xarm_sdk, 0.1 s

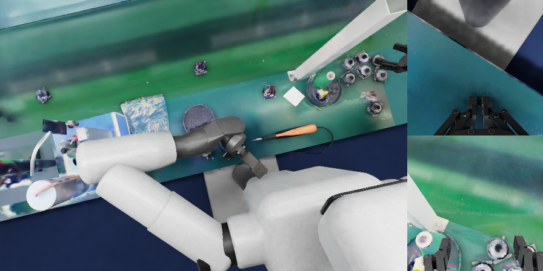R 361 -433 199, 74 32 -59, 38 -93 -3, 72. L 159 85 12, -26 -16 -95, -52 85 0, 7. Camera 209 202 835, 6 -2 -100, -23 -97 0
right.set_servo_cartesian([361.0, -433.0, 199.4, -177.3, -54.1, 19.9])
right.set_gripper_position(850)
left.set_servo_cartesian([159.2, 85.1, 11.8, 179.9, -17.6, -148.6])
left.set_gripper_position(80)

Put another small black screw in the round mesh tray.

left.set_servo_cartesian([158.6, 85.2, 8.8, 179.8, -17.5, -148.5])
left.set_gripper_position(70)
